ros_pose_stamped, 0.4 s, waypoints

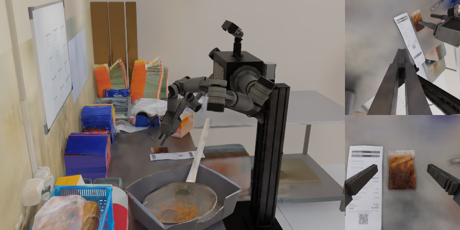R 392 -59 61, 50 1 -86, 3 -100 1, 81. L 365 190 206, 0 -51 -86, -42 -78 46, 0. Camera 511 1777 885, -9 -93 -34, -100 10 0
right_pose: {position: {x: 0.3922, y: -0.0588, z: 0.0606}, orientation: {x: 0.965, y: 0.015, z: 0.260, w: 0.001}}
right_gripper: {position: 0.0813}
left_pose: {position: {x: 0.3650, y: 0.1902, z: 0.2063}, orientation: {x: 0.943, y: -0.205, z: 0.055, w: 0.257}}
left_gripper: {position: 0.0000}

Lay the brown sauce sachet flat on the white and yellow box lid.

right_pose: {position: {x: 0.3969, y: -0.0609, z: 0.0133}, orientation: {x: 0.965, y: 0.019, z: 0.260, w: 0.001}}
right_gripper: {position: 0.0816}
left_pose: {position: {x: 0.3646, y: 0.1877, z: 0.2063}, orientation: {x: 0.943, y: -0.206, z: 0.056, w: 0.256}}
